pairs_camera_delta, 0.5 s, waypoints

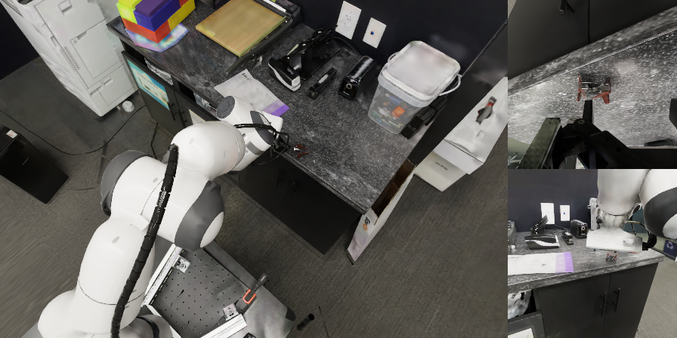R 105 -106 1157, 53 18 83, -36 -83 42, 75. Camera 1060, 0 -46 -89

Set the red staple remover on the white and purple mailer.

position x=+21 y=+23 z=-8 rotation rx=-0.2 ry=+0.3 rz=+0.1 grip=-1
